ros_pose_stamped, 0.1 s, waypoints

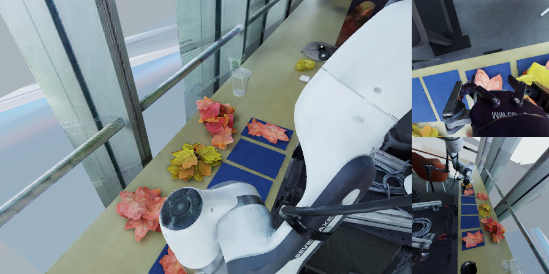R 425 456 16, -14 -8 -99, 19 98 -10, 90. Camera 345 637 682, 37 -64 -68, -87 -50 0
pose: {position: {x: 0.4252, y: 0.4562, z: 0.0161}, orientation: {x: -0.100, y: -0.992, z: 0.045, w: 0.068}}
gripper: {position: 0.0897}

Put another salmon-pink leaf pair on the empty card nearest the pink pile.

pose: {position: {x: 0.4339, y: 0.4612, z: 0.0561}, orientation: {x: -0.100, y: -0.992, z: 0.046, w: 0.069}}
gripper: {position: 0.0895}
